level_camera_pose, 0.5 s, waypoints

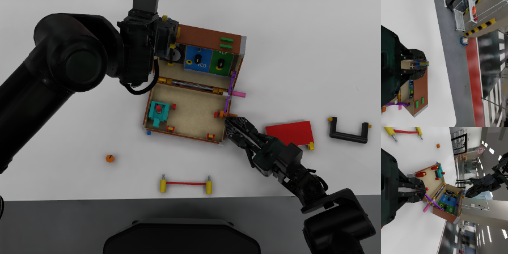R 109 807 157, -65 32 69, 72 -1 69, 0. L -48 671 351, 12 78 61, 98 0 -20, 14. Camera 843, 2 98 17, 100 -2 0
R527702289435532569572499569000 L488668338512578561598500480014

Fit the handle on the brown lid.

R533690286435536566571498571000 L480660325523578559597488478014
